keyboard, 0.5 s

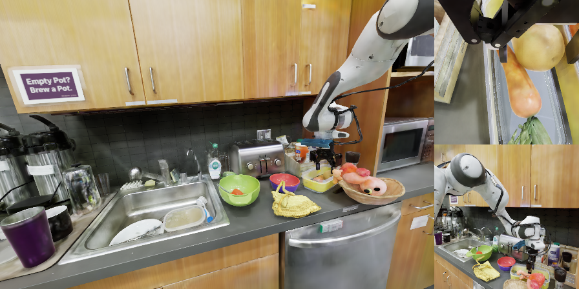R 534 336 721, 3 100 -6, 38 -7 -92, 69. Camera 409, -2 21 98, 100 8 0

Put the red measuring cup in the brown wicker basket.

> r12
